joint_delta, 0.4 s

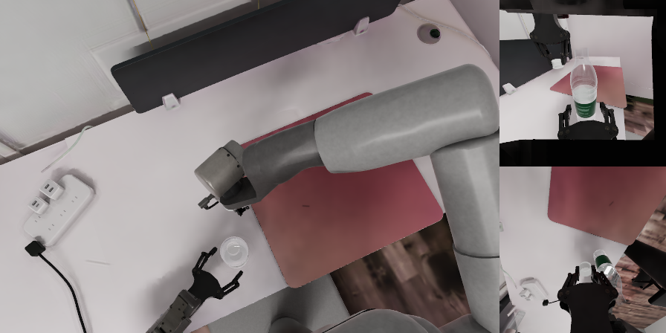R joints 112 5 -126 -91 -119 -40 -43, 370 20 188, 1 0 -100, -93 -36 -1, 29. L joints 34 22 0 -103 -11 -16 -57, 263 80 100, 43 -89 -17, -90 -44 0, 71. Camera 190 53 1038, 27 -11 -96, -39 -92 0

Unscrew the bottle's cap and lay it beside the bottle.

R318470474588430512577471 L617493386415469538574501
